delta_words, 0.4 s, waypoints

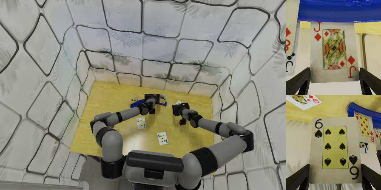R 269 1056 522, -15 65 75, -98 2 -22, 62. L 94 1096 622, 3 63 77, -100 3 1, 62. Camera 1210, 2 87 50, 100 -3 0

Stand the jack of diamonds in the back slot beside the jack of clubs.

R tipaway 0 close 6 L right 7 down 4 away 3 tipaway 1 tipleft 2 close 5
